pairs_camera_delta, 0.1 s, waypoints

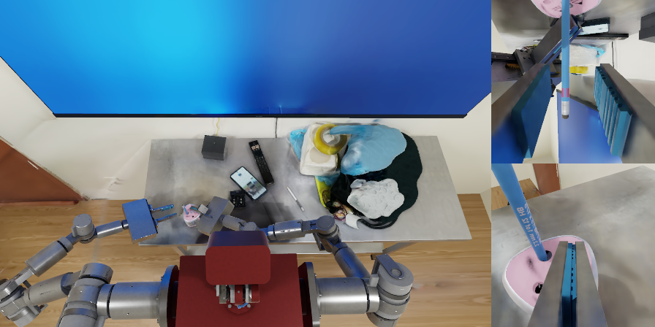R -209 185 1257, -75 -14 64, 48 -79 39, 0. L -284 184 1189, 85 -20 49, -42 -83 38, 29. Camera 1311, 1 -44 -90

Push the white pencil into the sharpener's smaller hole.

R: position x=+12 y=+0 z=-13 rotation rx=+0.4 ry=+0.3 rz=+0.2 | L: position x=+1 y=+0 z=+0 rotation rx=-0.4 ry=+0.1 rz=+0.0 grip=+1
